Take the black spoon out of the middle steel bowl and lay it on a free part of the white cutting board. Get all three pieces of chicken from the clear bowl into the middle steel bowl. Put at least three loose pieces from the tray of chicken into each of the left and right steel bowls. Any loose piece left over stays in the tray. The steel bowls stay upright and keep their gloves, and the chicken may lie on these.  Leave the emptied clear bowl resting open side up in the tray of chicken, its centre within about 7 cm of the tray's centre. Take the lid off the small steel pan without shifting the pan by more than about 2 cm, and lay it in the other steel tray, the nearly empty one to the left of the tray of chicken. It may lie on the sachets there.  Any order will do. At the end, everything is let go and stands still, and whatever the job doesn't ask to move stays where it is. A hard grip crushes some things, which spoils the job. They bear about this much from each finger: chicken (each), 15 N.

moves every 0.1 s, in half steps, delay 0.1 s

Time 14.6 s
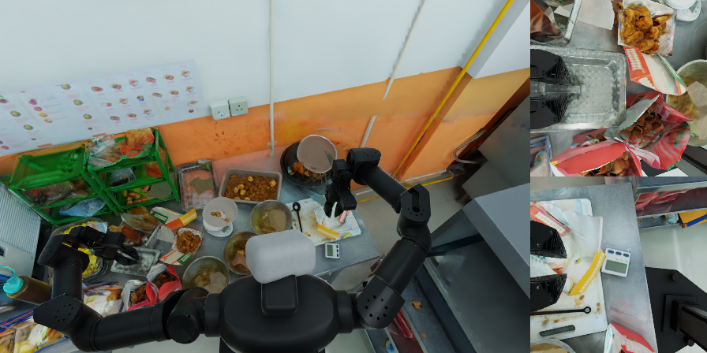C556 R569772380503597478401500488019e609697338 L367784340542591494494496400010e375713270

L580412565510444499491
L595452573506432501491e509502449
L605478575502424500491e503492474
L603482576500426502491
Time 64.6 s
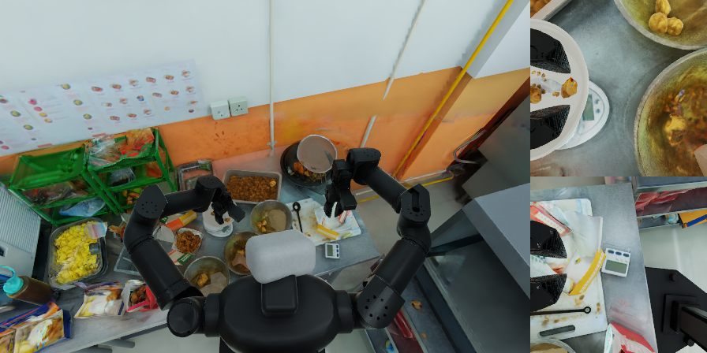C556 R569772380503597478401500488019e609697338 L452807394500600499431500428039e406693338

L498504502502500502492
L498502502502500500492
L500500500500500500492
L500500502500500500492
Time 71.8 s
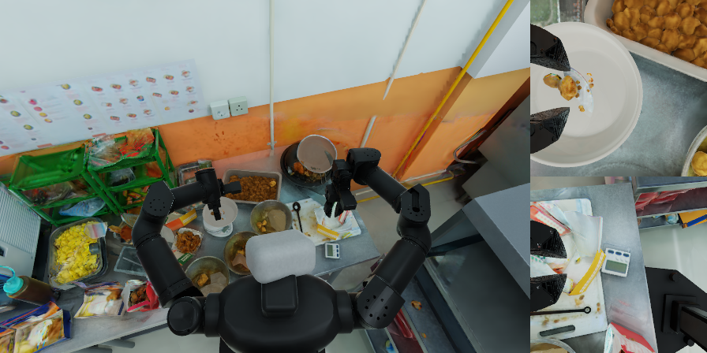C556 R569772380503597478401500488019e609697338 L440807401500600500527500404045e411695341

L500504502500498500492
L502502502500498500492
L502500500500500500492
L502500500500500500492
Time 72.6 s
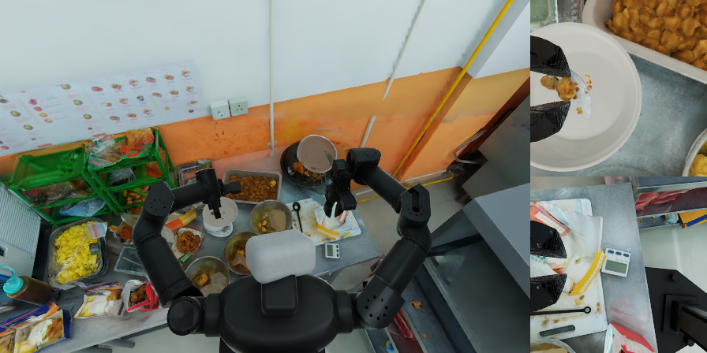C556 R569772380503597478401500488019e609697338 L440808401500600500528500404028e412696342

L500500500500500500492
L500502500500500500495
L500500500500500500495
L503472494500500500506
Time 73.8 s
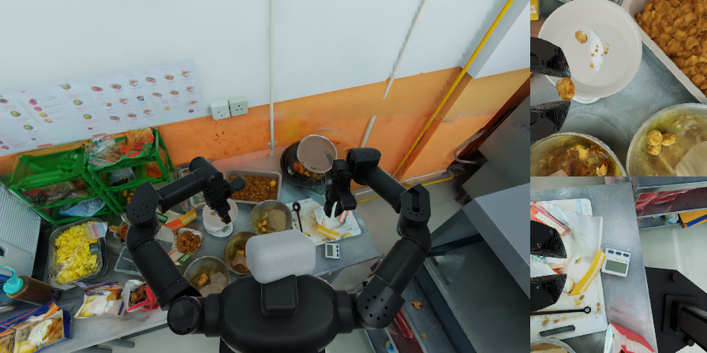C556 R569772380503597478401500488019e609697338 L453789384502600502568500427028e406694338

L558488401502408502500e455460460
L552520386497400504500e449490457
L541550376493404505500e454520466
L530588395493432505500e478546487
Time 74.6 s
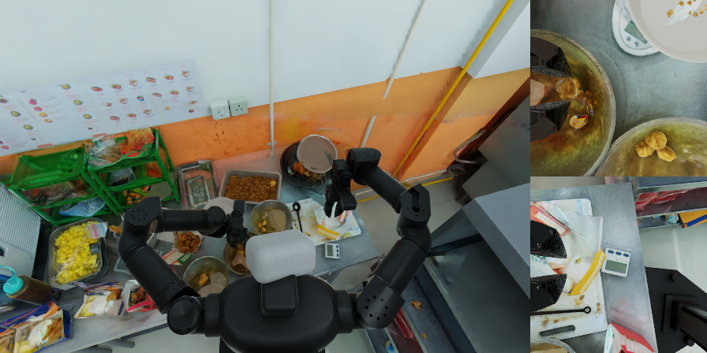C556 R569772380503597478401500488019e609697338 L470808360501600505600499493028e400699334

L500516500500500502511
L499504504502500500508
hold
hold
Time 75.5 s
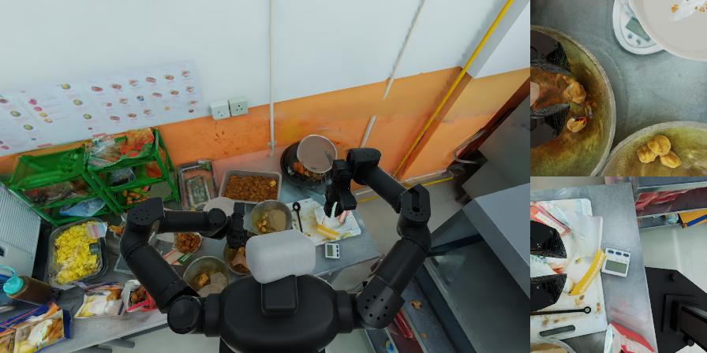C556 R569772380503597478401500488019e609697338 L470808360501600505600500494038e400699334

L480406532500528500500
L464414560504540501500
L456432569502552500500
L448454576502560502500
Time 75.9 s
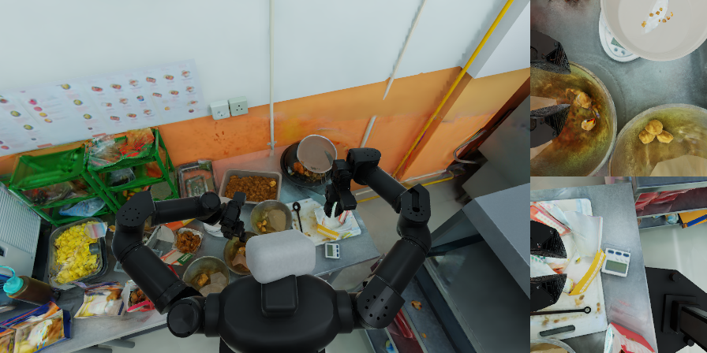C556 R569772380503597478401500488019e609697338 L464792366502600503593499464038e400691333

L447466580502562502500
L448478574502558502500
L455484569500556502500
L462490561498554500500
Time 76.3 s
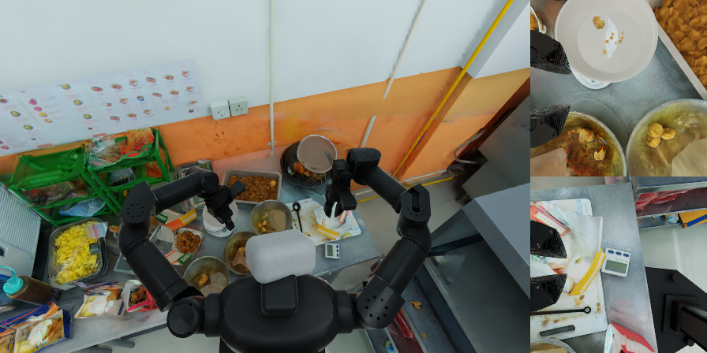C556 R569772380503597478401500488019e609697338 L452788380501600502569501428038e404688336

L462492561498558500500e508472501
L451498566498568502495e503452492
L434500572497580506495e499450490
L425510565495584509495e495466489
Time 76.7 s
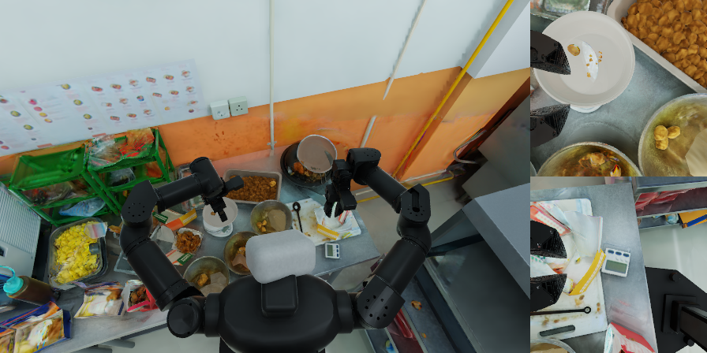C556 R569772380503597478401500488019e609697338 L448788391504600503546501411036e405688336

L422518554494582511500e495484491
L435528534495552509500
L455532522497520506500
L484518514500506502500
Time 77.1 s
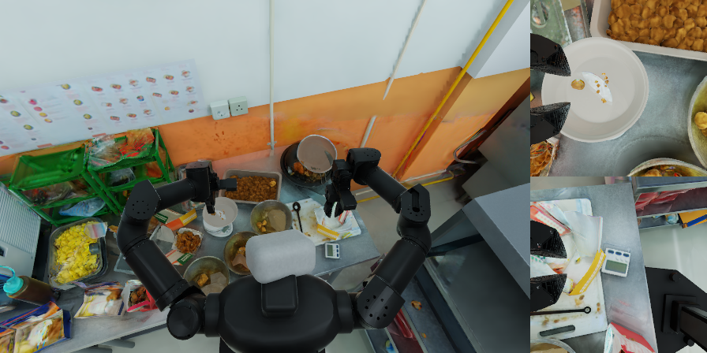C556 R569772380503597478401500488019e609697338 L436792402500600500503500400033e405685335

L493506505
hold
hold
L500518502
L500538502
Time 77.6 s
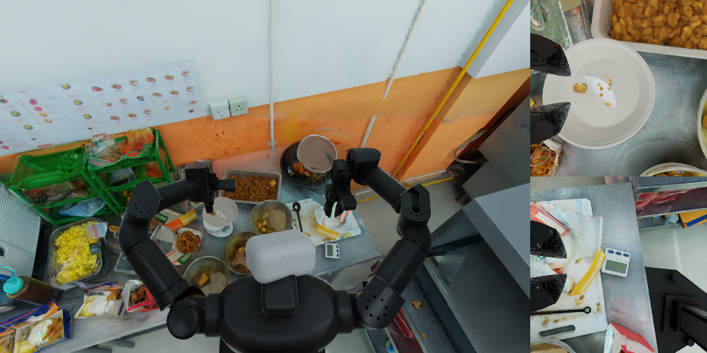C556 R569772380503597478401500488019e609697338 L435794402500600500502500400033e405687336

L500558500
L500564500
L500548500
L502528500
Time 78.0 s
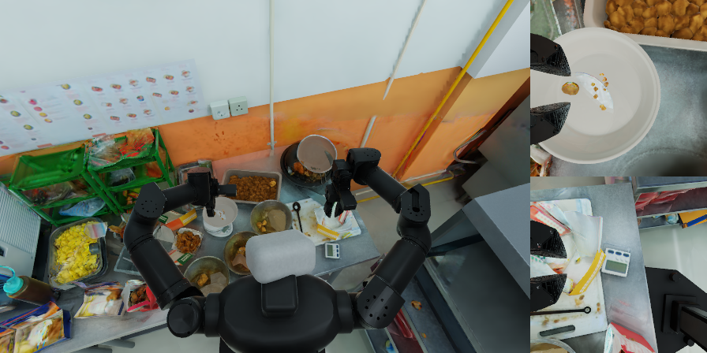C556 R569772380503597478401500488019e609697338 L435805402500600499502499400033e407692338

L501512504500500498495
L504508503500500498495
L500504502502500500492
L502500502502500500492
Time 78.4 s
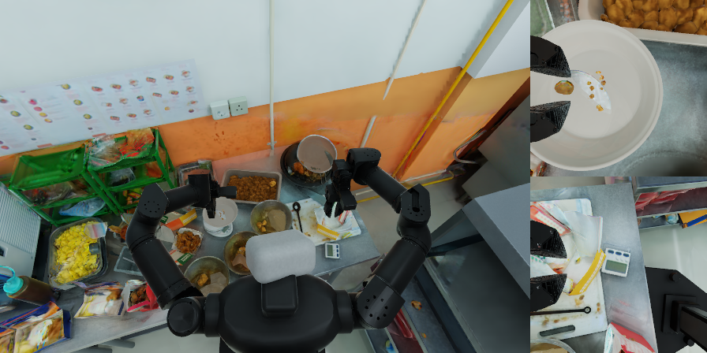C556 R569772380503597478401500488019e609697338 L435807402500600499502499400029e407694339

L500500500500500500492
L500498502500500500492
L500498502500500500492
L500498502500500500492
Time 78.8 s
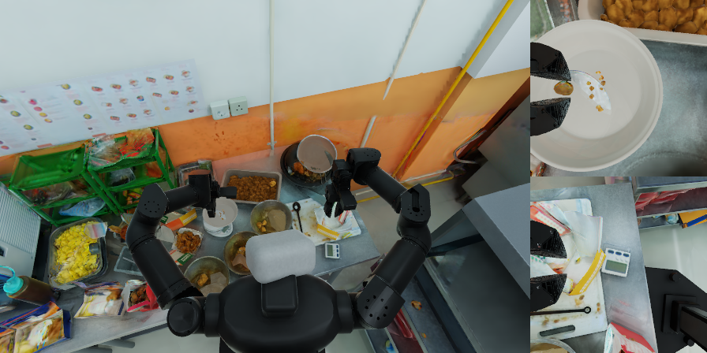C556 R569772380503597478401500488019e609697338 L435807402500600500502500400019e407694339

L502500502500500500493
L502500502500500500495
L502500500500500500495
hold
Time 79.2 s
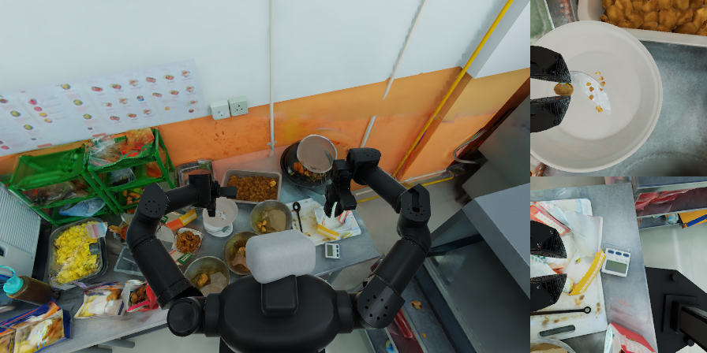C556 R569772380503597478401500488019e609697338 L435807402500600500502500400015e407694339

L508472497500500500506
L515446494
L540424475502480498500
L561418452502458498500
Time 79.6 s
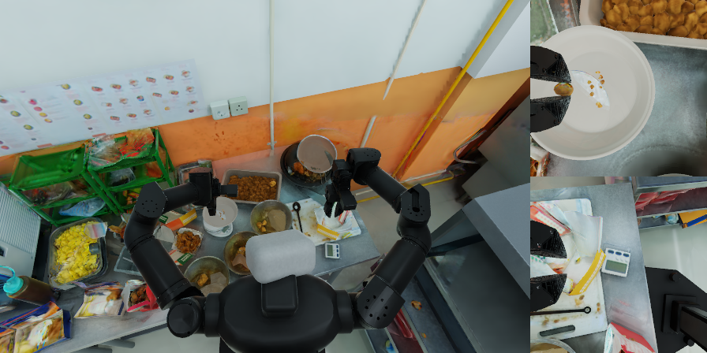C556 R569772380503597478401500488019e609697338 L438799400500600500509500400015e407690338

L581432434503448496500
L586448429504440497500
L579474426501442496500
L576486429501446494500
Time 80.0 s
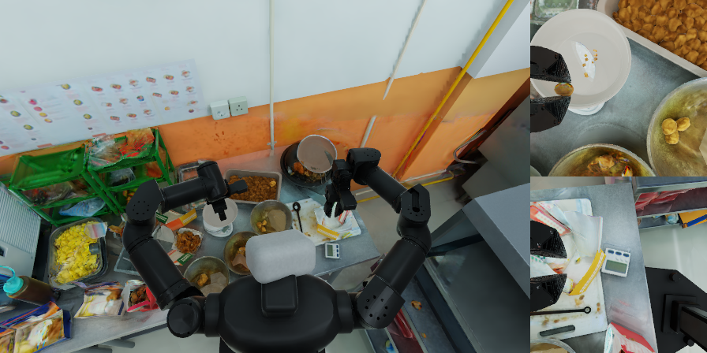C556 R569772380503597478401500488019e609697338 L453789386500600502547502412015e407690338

L572498431501442494500
L573502421501434496500
L575520409500420500500e487482490
L571540394497408504500e480496485
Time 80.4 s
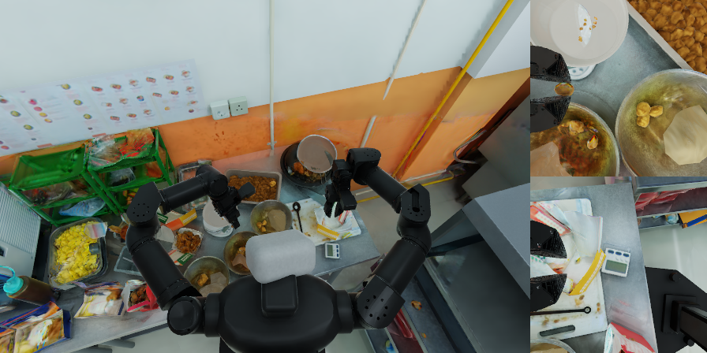C556 R569772380503597478401500488019e609697338 L468790377507600506572499431015e407695338

L550576398493416505500
L531604403491436507500
L515592435492472503500
L508564469496496499500
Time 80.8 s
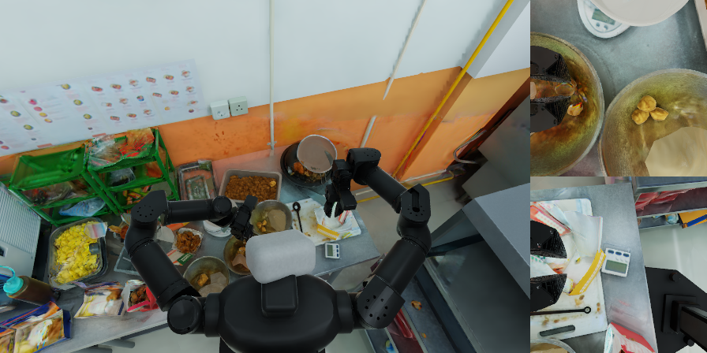C556 R569772380503597478401500488019e609697338 L476805362502600505594500467015e405699338

L501534496500500500514
L499518494498500502511e509500505
L498506498498500502508e505494505
hold
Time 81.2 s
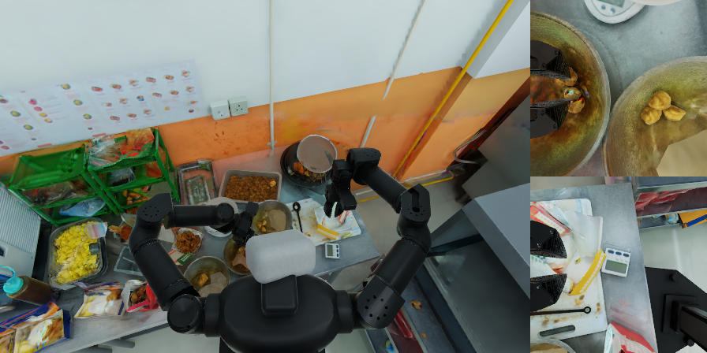C556 R569772380503597478401500488019e609697338 L477809361502600505594500467024e406703338

hold
hold
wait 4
L500476500
L498452500
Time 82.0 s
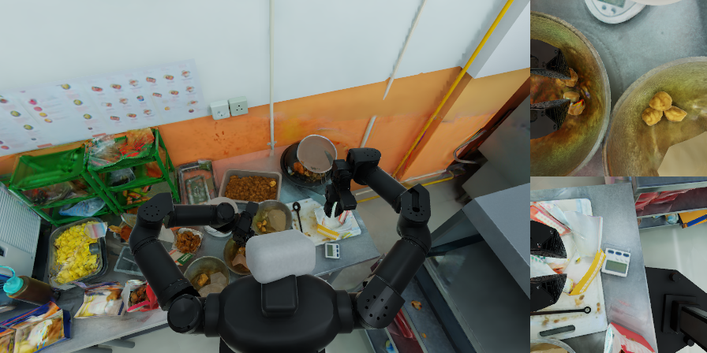C556 R569772380503597478401500488019e609697338 L476808361501600504594500467025e406700338

L491418509504510499500
L482400514504520501500
L469406524506536503500
L458424531508550503500
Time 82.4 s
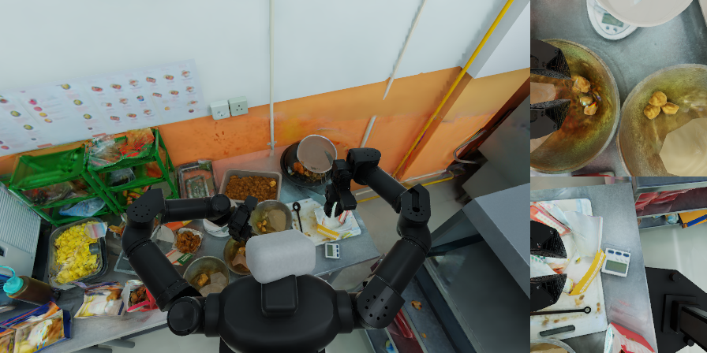C556 R569772380503597478401500488019e609697338 L472792361501600505588501453025e404693336

L449446536510558503500
L447460537509562505500
L445474535507564505500
L449482536507562505500
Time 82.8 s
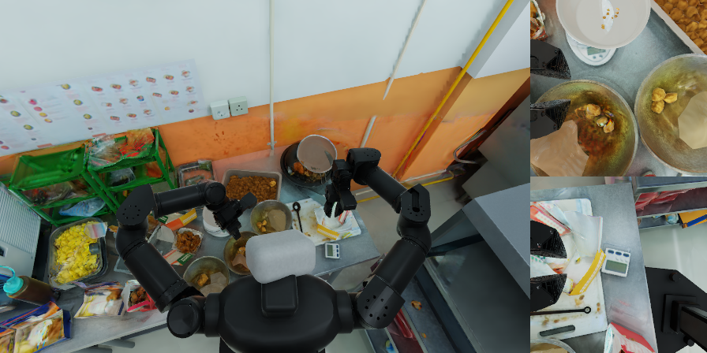C556 R569772380503597478401500488019e609697338 L460784368500600510558508419025e401688334

L452492528505560505500e469504476
L459498523504560503500e461476460
L449502521505566505500e453462445
L439508520505572507500e447462432
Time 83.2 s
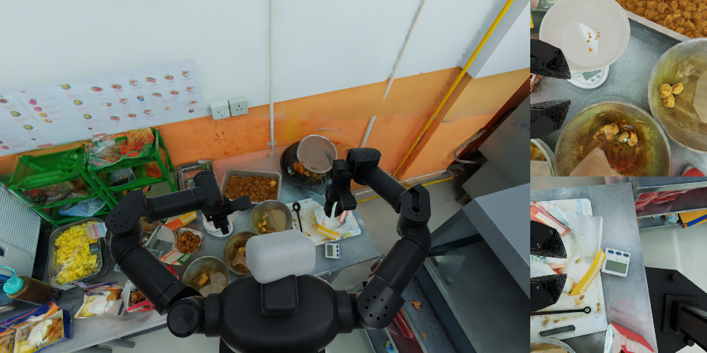C556 R569772380503597478401500488019e609697338 L452783375502599514526513404025e396688328

L435516516505578511500e445470428
L430524511502580512500e447480426
L439536500499562510500e461494446
L448544495497538510500e476506469
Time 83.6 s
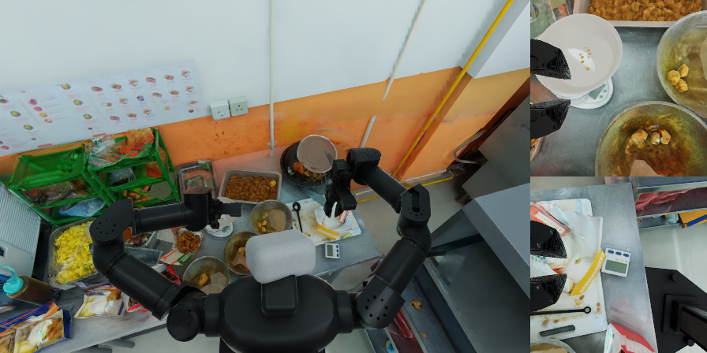C556 R569772380503597478401500488019e609697338 L444786381505598517482518403025e389684320

L471528494497512504500
L494508499
hold
hold
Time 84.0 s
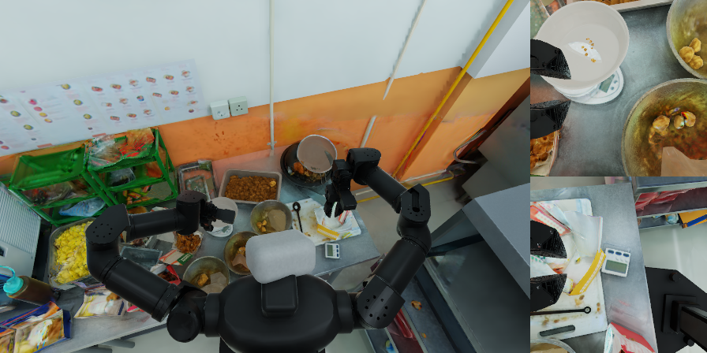C556 R569772380503597478401500488019e609697338 L440790380504599516477516404025e387685317

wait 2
L502518502
L501536506
L501550506
L503554508
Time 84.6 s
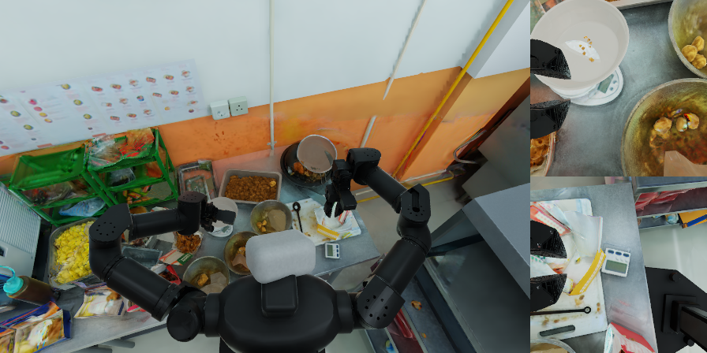C556 R569772380503597478401500488019e609697338 L440795381504599516477517404025e388687319

L503540504
L502524500
L502512502500500500495
L502510502500500500495
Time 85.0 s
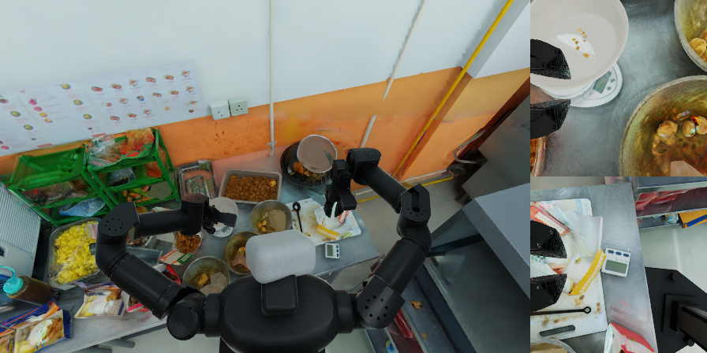C556 R569772380503597478401500488019e609697338 L440801382504599516476516404024e390689322

L504506501500500500492
L504502501500500500492
L502500500500500500492
L500500500500500500493
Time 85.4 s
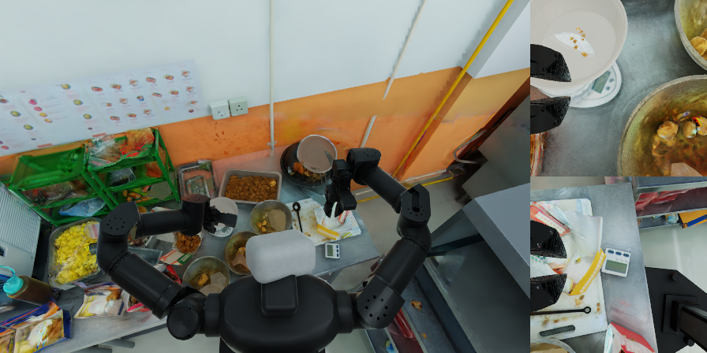C556 R569772380503597478401500488019e609697338 L440802382504599516476516404015e390690322

L500500500500500500494
L500500500500500500495
L500500500500500500495
L500500500500500500495
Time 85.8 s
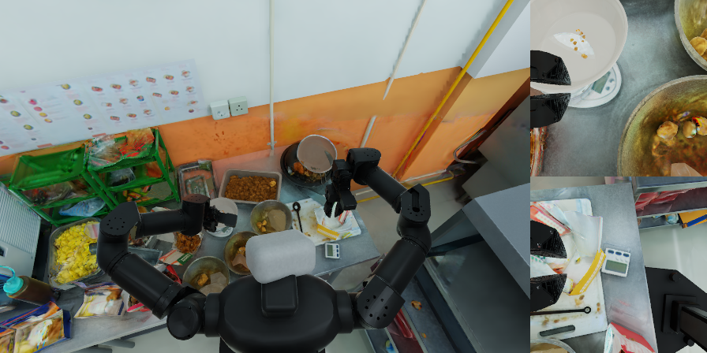C556 R569772380503597478401500488019e609697338 L440802382504599516476516404007e390690322

L500500500500500500495
hold
hold
L507478511
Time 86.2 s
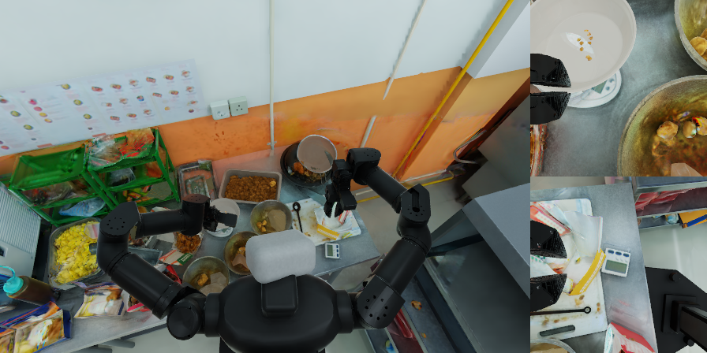C556 R569772380503597478401500488019e609697338 L440802382504599516476516404003e390689323

L511456522
L529436558502514498498
L541430582502526498498
L548440605504534501498
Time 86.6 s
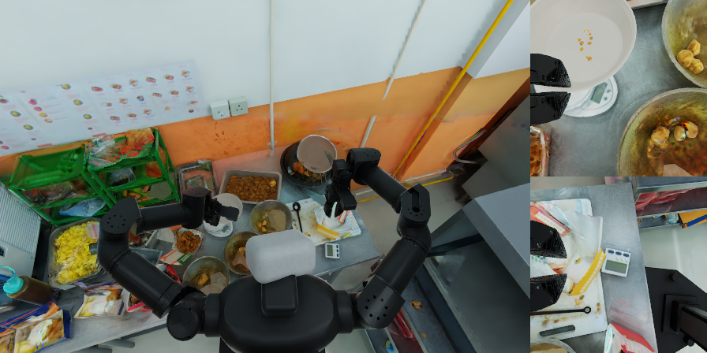C556 R569772380503597478401500488019e609697338 L444794388506599514470515406003e393687325

L553452614504536501498
L553476614502538502498
L553494616502538502498
L552528608502534500498
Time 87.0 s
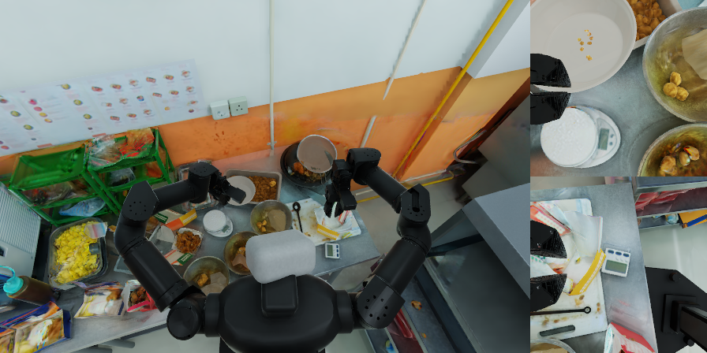C556 R569772380503597478401500488019e609697338 L457786412510599512443516420003e408687337

L549552603502532500498e604582564
L531576569500518500498
L519586541
L506570515
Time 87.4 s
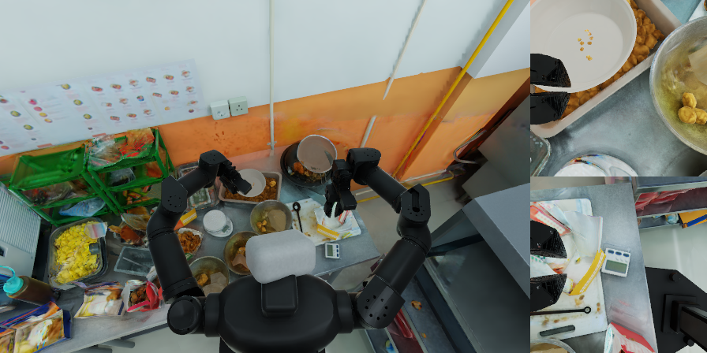C556 R569772380503597478401500488019e609697338 L464797427512599512432517429003e423698347

L504548503
L500522502500500500520
L500512500500502502520
L500504500500502502517
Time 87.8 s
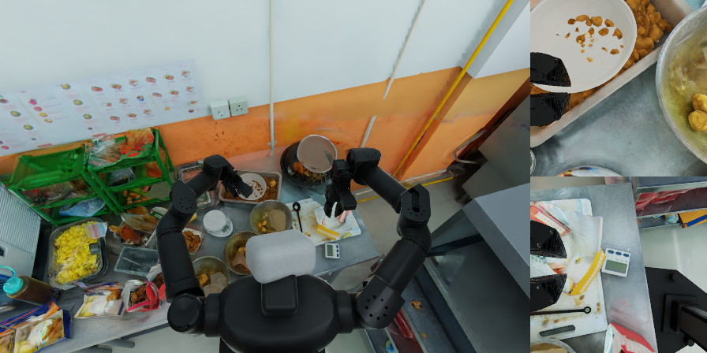C556 R569772380503597478401500488019e609697338 L464805428512599512432517429016e428705348

L502502498500500500507
hold
hold
hold
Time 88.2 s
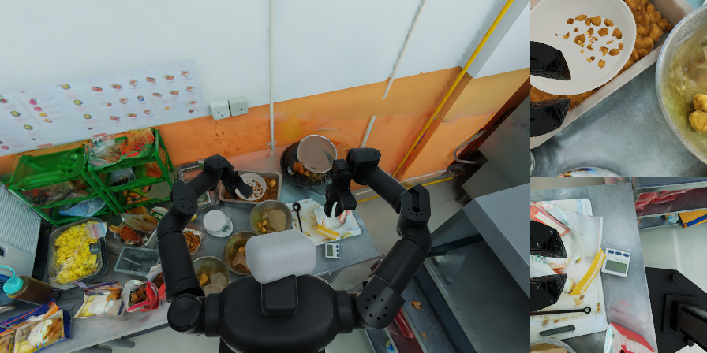C556 R569772380503597478401500488019e609697338 L465805428512599512432517429022e428705348

L495472495
L491444493
L482404481500500500509
L476382465500500500509
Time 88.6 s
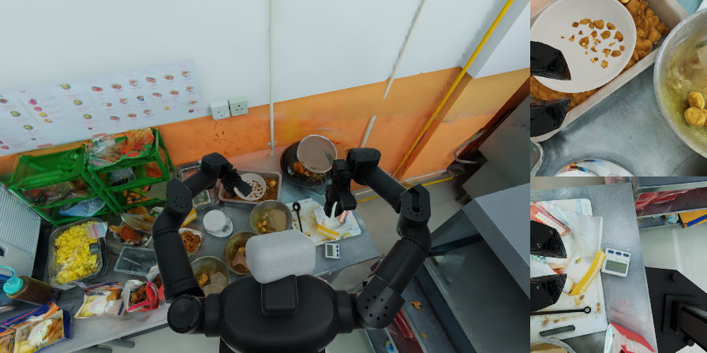C556 R569772380503597478401500488019e609697338 L463796425511599511432516429024e421698345

L467384443502500498516
L460400424502502498512
L462436424500502500509
L471458442
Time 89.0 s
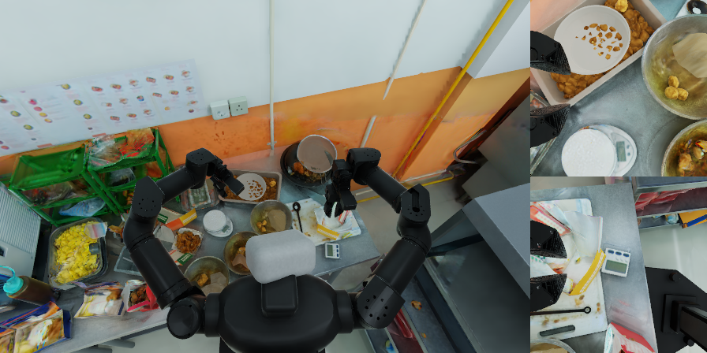C556 R569772380503597478401500488019e609697338 L455776413512599512432517429039e407685337

L486484468
L495494491
hold
hold
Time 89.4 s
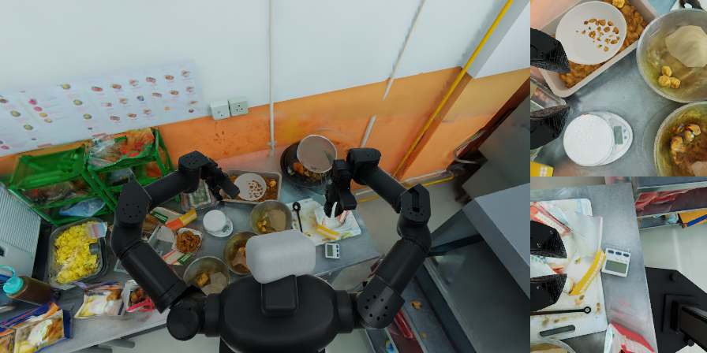C556 R569772380503597478401500488019e609697338 L454774409512599512432517429040e402682332

hold
hold
hold
hold
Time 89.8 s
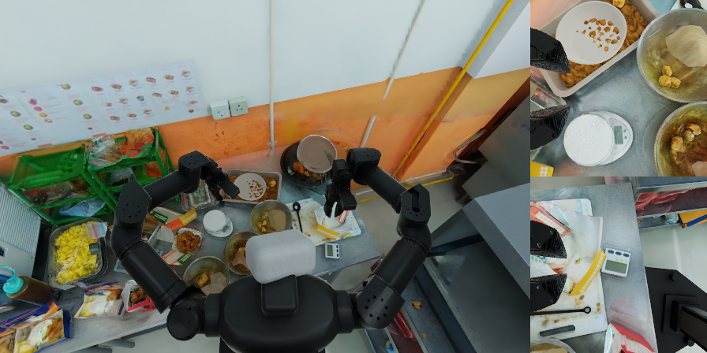C556 R569772380503597478401500488019e609697338 L454774409512599512432517429040e402682332

hold
hold
hold
hold
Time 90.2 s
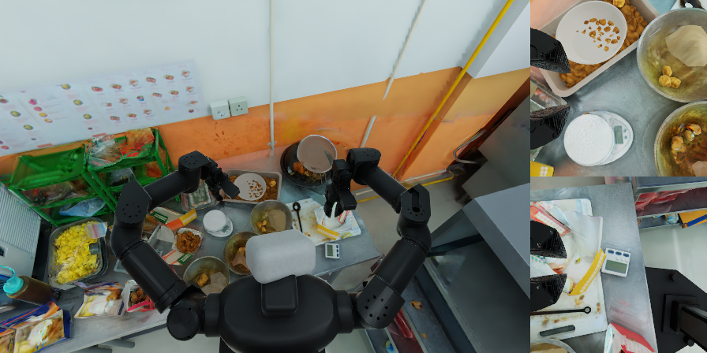C556 R569772380503597478401500488019e609697338 L454774409512599512432517429040e402682332

hold
hold
hold
hold
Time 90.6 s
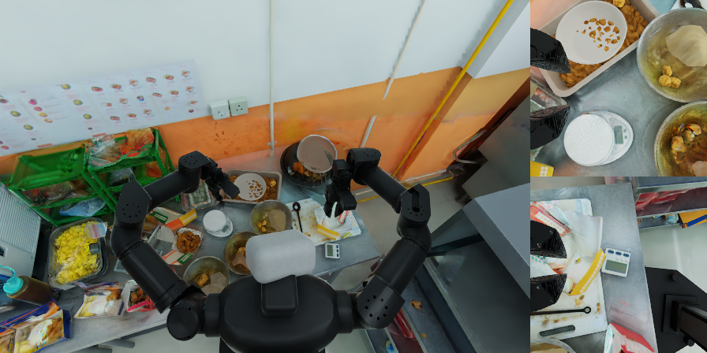C556 R569772380503597478401500488019e609697338 L454774409512599512432517429040e402682332

done
